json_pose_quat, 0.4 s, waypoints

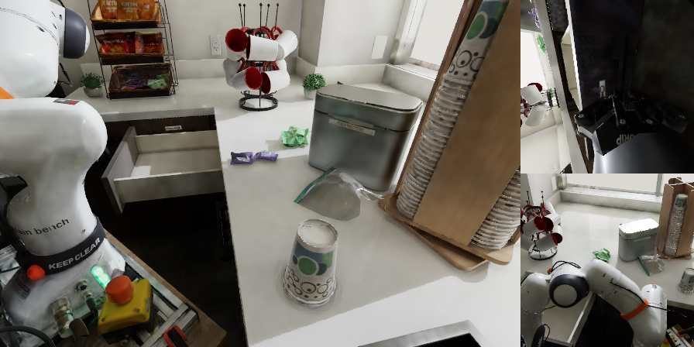R 299 444 -119, 60 -55 -58, -43 39 -82, 14. Camera -64 -502 407, 68 48 -55, 58 -81 0
{"arm": {"position": [0.299, 0.444, -0.119], "rotation": [0.185, -0.358, 0.812, -0.421], "gripper": 0.014}}

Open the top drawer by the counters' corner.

{"arm": {"position": [0.301, 0.442, -0.120], "rotation": [0.186, -0.356, 0.811, -0.425], "gripper": 0.040}}
